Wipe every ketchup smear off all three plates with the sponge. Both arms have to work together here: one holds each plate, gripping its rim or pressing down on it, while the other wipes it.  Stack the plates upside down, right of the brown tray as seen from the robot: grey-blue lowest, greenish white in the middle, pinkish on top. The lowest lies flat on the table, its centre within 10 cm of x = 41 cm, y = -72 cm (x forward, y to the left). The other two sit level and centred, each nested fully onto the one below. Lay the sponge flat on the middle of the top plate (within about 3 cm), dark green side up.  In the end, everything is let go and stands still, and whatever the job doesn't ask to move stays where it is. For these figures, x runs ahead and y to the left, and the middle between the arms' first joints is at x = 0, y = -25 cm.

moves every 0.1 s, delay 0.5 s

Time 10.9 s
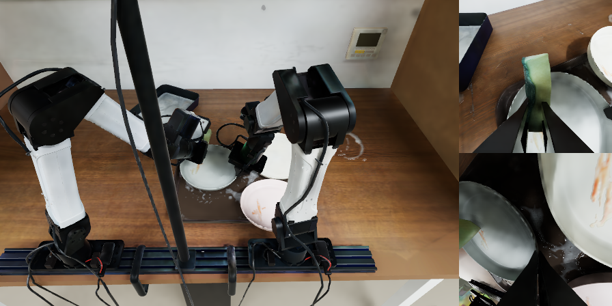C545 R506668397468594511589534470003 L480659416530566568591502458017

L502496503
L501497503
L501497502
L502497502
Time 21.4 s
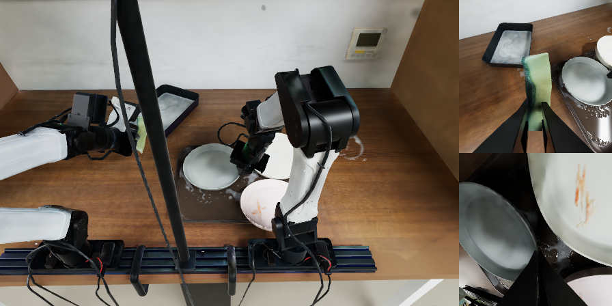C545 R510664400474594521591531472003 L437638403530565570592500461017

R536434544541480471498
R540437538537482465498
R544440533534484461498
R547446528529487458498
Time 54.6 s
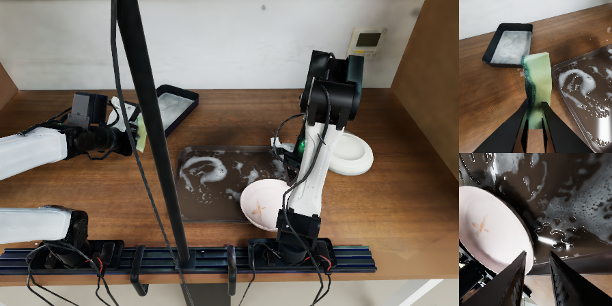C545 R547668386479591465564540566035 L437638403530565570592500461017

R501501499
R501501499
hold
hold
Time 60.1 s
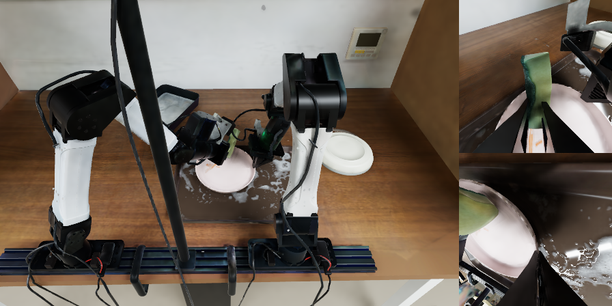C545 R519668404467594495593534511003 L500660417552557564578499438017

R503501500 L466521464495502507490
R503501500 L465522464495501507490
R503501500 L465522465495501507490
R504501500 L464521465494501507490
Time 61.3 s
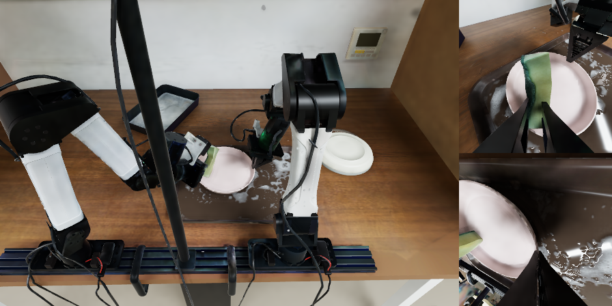C545 R519668403467594495594533512003 L484660398554556563577498436017

R502501500 L527483546503497497490
R502501500 L524503549500497501490
R502501500 L521513547498497503490
R502501500 L510521530499498502490
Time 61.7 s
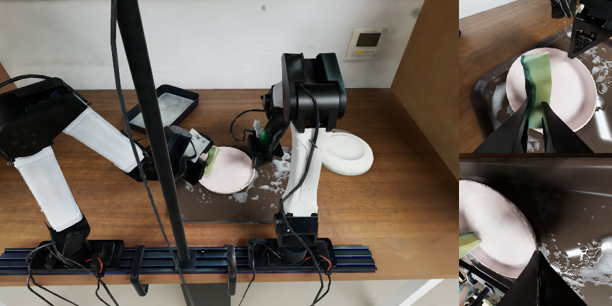C545 R519668403467594495594533512003 L486658399549565558577500436017

R502501500 L499529513
R502501500 L487531497
R502501500 L479532488497500503490
R502501500 L473529481496500504490
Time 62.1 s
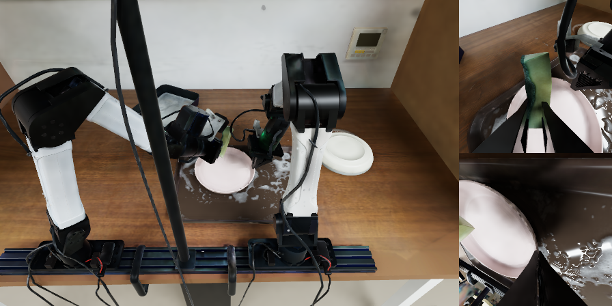C545 R519668403467594495594533512003 L498655417548561563579500439017

R502501500 L470527479496500505490
R502501500 L467522475496500505490
L462521471495500506490
L460521467494500507490
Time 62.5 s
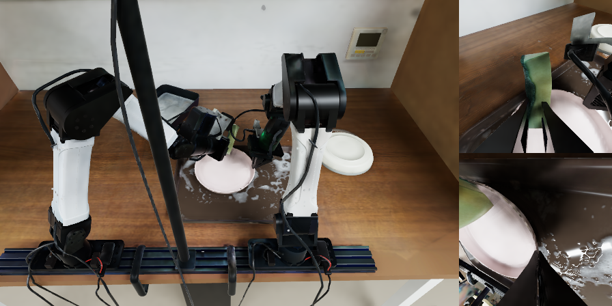C545 R519668403467594495594533512003 L498660418550558564580499440017

L461521466494500507490
L462522464494501507490
L464522463494502507490
L465522463494502507490
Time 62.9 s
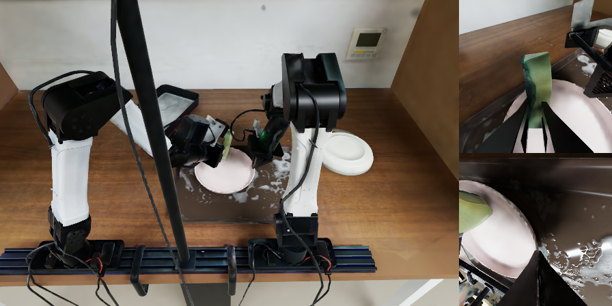C545 R519668403467594495593533512003 L494660414551556566580498440017

L466522461494502507490
L473522468494502507490
L479522475494502507490
L488499489495501507490
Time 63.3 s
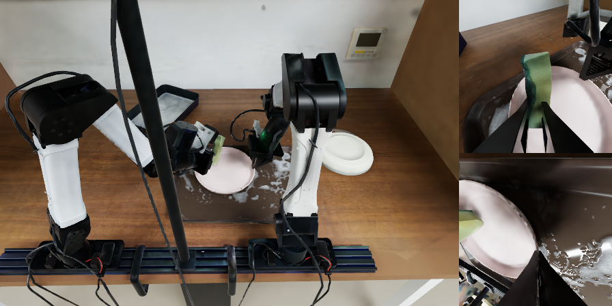C545 R519668403467594494593533513003 L487660408551556565580498440017

L494476497495500507490
L494453506497499504490
L495435516501497500490
L470439516503493497490
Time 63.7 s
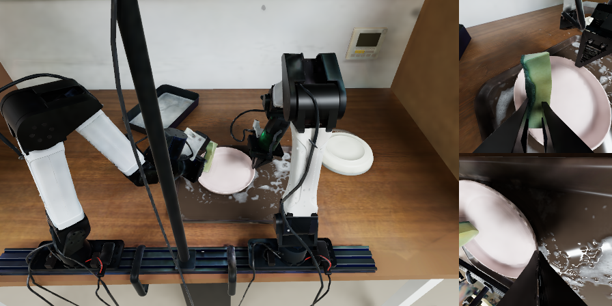C545 R519668403467594494593533513003 L483660402551556565579498439017

L444454512503490496490
L422476503501489499490
L416494494499490501490
L421502489497492502490
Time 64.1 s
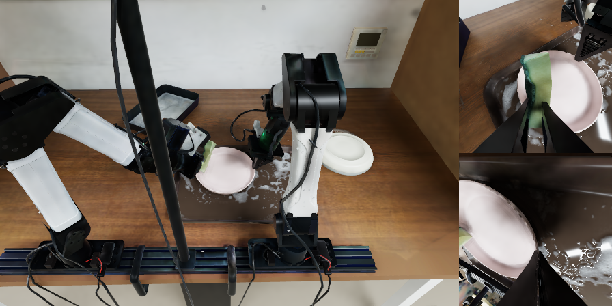C545 R519668403467594494593533513003 L481652401545567559579501439017

L428503488497494502490
L450504488
L468506488498502501490
L487509488498505501490
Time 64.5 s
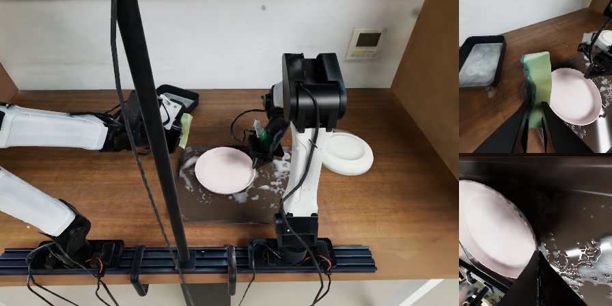C545 R519668403467594494593533512003 L459638407536562570589500455017

L496511488497505501490
L500511488497505501490
L499511489497504501490
L498510490498503501490
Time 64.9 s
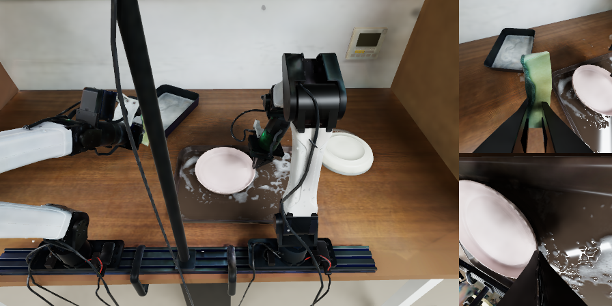C545 R519668403467594494593533512003 L438635406527563573594500465017

L498510490498503501490
L498508492
L499505496
L500503498
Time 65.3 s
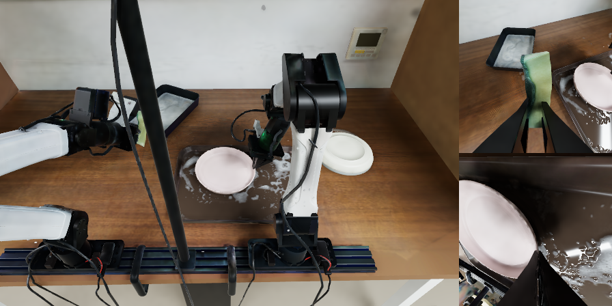C545 R519668403467594494594533512003 L437636406529563572593500463017

L500502499
hold
hold
hold
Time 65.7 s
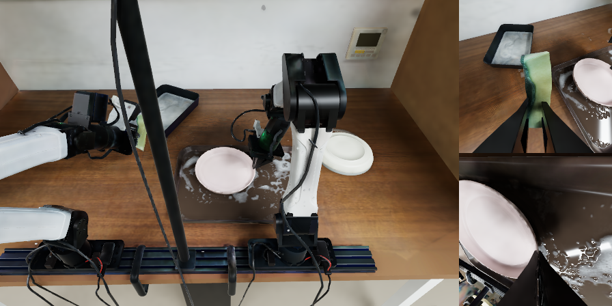C545 R519668403467594494594533512003 L437638404530565570592500461017

R500491505504501499498
R501482510508500499498
R505460522521499498498
R507439534532497499498
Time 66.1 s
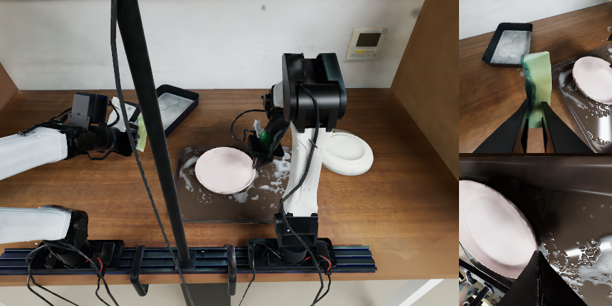C545 R519668403467594494594533512003 L437638403530565570592500460017

R510423547543493498498
R509417551547489499498
R514423548545486494498
R519429544543485490498
R525434541540484484498
R529436538539484479498
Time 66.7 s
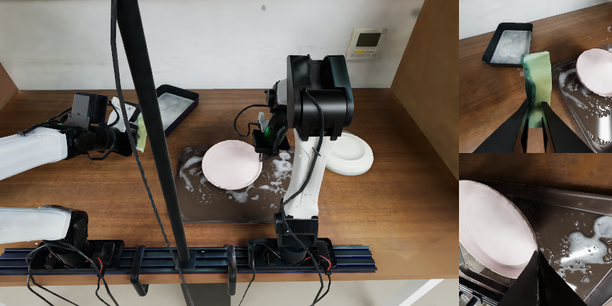C545 R528655414479595524597516520003 L437638403530565570592500460017

R534438534536485474498
R537440529533486470498
R541444524529489466498
R543446520527491463498
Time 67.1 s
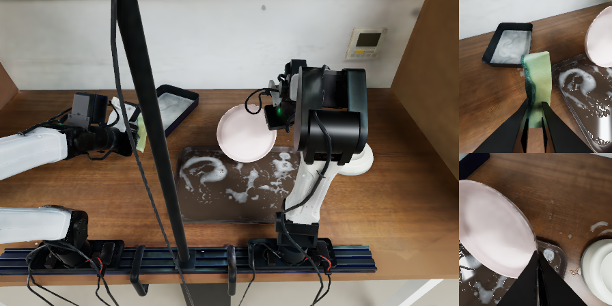C545 R539640428491580559596491528003 L437638403530565570592500460017

R544454514522494460498
R546464509517497458498
R546476502511500457498
R547481497508503457498
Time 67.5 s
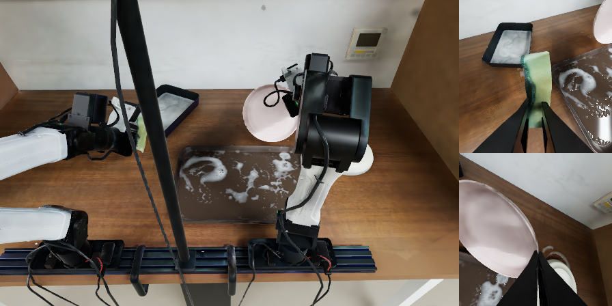C545 R558626440511554583585451521003 L437638403530565570592500460017

R545490490504506456498
R543498484502508456498
R529514481498507463498
R518526481496506470498
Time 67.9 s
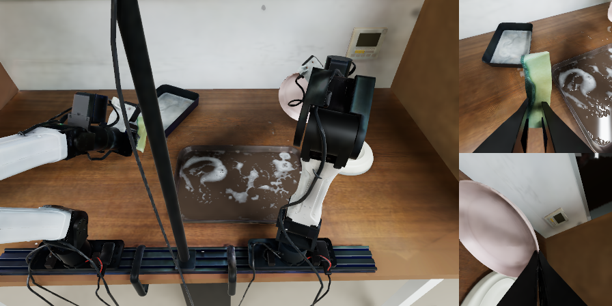C545 R583615443539519590549413497003 L437638403530565570592500460017

R501522492496500481498
R492515501496495488498
R486497508500492492498
R486485511503490494498
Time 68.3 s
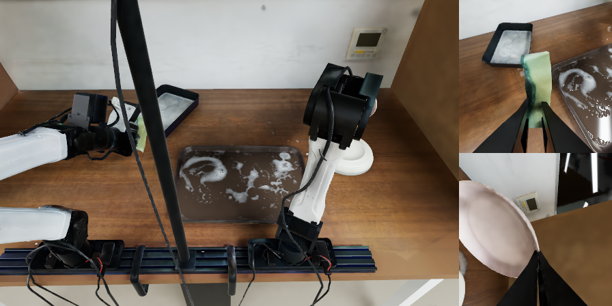C545 R602619434558493581507401486003 L437638403530565570592500460017

R486482512503490495498
R486482513504489496498
R486482513504489496498
R486482513504489497498
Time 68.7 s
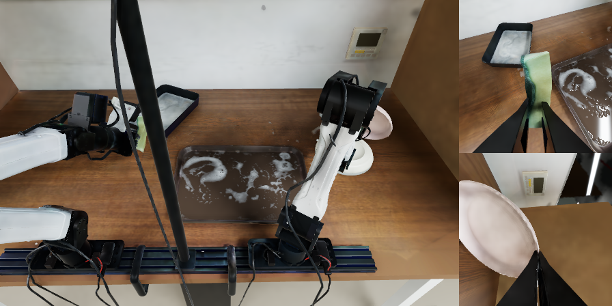C545 R604629430563493578497400493002 L437638403530565570592500460017

R486483513504490497498
R487483512504491497498
R489483510504492497498
R492485508503494498498
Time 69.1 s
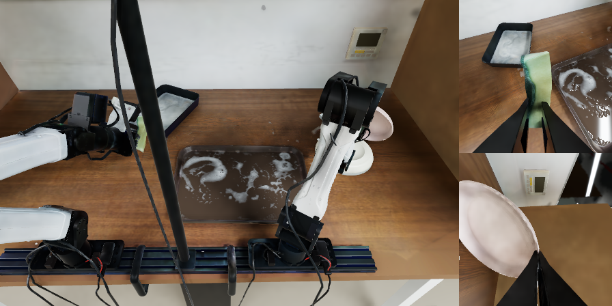C545 R604629430563492577496400493002 L437638403530565570592500460017

R495486506503496498498
R498489504503498498498
R499496502
hold
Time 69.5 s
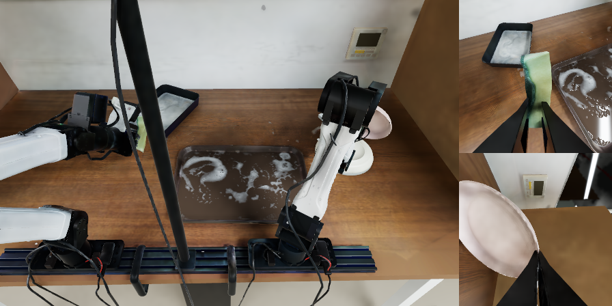C545 R603628431559492580495400493002 L437638403530565570592500460017

hold
hold
R500505499498500502498
R500509499497500503498
